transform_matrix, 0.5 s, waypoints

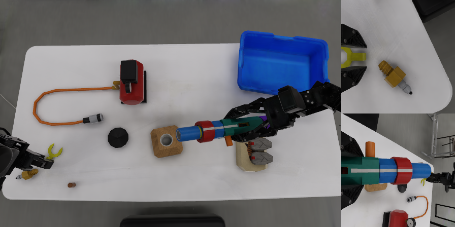R 439 -163 202, -16 78 -61, 98 19 0, 46. L 364 442 20, -1 0 -100, 44 90 0, 33. Camera 302 -1 849, 27 1 -96, 0 -100 -1
right matrix: -0.118 0.981 -0.155 0.439 0.596 0.195 0.779 -0.163 0.795 -0.001 -0.607 0.202; gripper: 0.046
left matrix: -0.899 0.438 -0.006 0.364 0.438 0.899 0.003 0.442 0.007 0.000 -1.000 0.020; gripper: 0.033

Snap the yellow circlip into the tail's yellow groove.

right matrix: -0.118 0.981 -0.155 0.439 0.596 0.195 0.779 -0.163 0.794 0.000 -0.608 0.202; gripper: 0.035
left matrix: -0.896 0.444 -0.005 0.365 0.444 0.896 0.002 0.440 0.006 0.000 -1.000 0.016; gripper: 0.003
